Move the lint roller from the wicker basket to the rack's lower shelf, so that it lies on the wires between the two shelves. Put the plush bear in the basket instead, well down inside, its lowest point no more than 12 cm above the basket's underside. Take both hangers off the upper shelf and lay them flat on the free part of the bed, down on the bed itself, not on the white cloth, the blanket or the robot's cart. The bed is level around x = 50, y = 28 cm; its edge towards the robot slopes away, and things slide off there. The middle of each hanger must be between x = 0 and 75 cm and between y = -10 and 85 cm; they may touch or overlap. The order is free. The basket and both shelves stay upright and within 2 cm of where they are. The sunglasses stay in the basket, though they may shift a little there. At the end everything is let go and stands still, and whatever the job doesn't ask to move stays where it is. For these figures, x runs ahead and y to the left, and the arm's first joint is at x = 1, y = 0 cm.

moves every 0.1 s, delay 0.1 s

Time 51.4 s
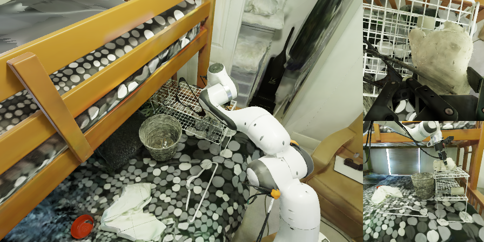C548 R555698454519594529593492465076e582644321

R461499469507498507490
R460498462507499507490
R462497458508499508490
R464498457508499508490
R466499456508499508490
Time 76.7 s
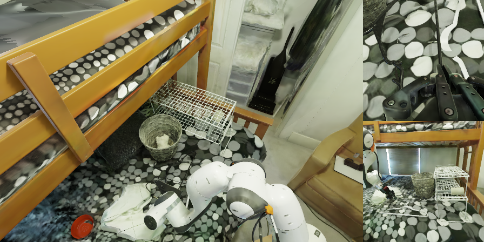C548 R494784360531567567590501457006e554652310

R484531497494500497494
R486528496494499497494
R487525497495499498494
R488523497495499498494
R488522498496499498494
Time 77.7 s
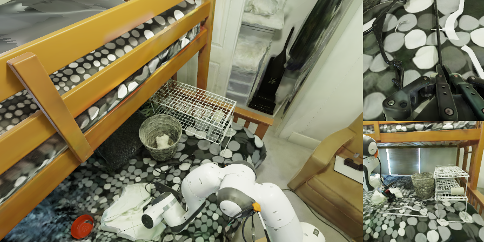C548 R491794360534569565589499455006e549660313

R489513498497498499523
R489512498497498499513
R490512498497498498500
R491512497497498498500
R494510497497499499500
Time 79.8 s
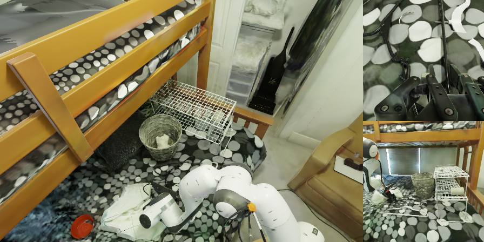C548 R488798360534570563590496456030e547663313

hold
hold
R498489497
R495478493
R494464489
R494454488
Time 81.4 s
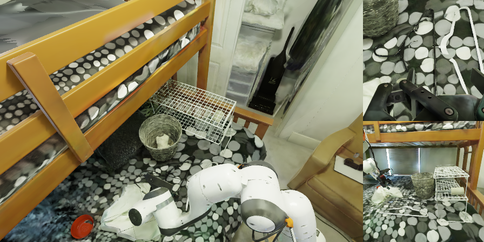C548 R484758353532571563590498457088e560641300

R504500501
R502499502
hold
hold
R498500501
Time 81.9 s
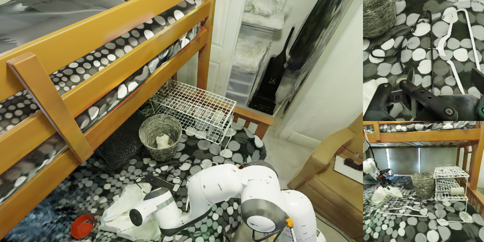C548 R486758353534570563590496456088e560641300

R497500501
R497500501
R497501501
R497501501
R498502500
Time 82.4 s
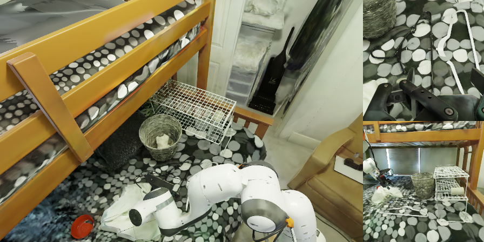C548 R486757353534569564590496456088e560641300

R498503500
R499503500
hold
hold
hold
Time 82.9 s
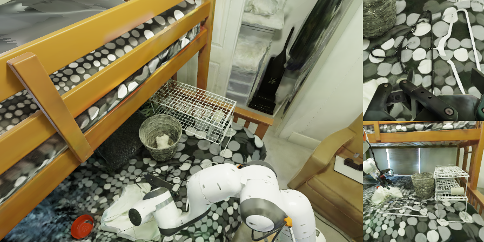C548 R485758353534570563590496456088e559641301

hold
hold
hold
hold
hold
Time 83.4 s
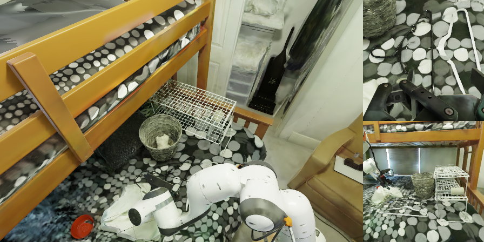C548 R485758353534570563590496456088e559642301

hold
hold
hold
hold
hold
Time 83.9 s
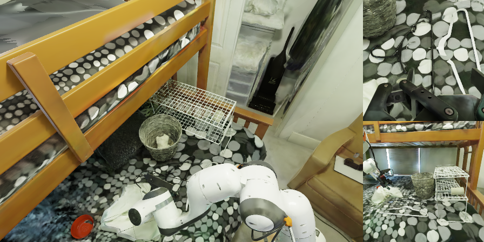C548 R485758353534570563590496456088e559642301

hold
hold
hold
hold
hold
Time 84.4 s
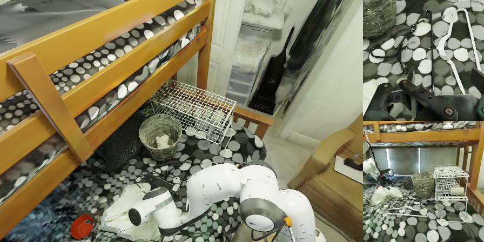C548 R485758353534570563590496456088e559642301

done
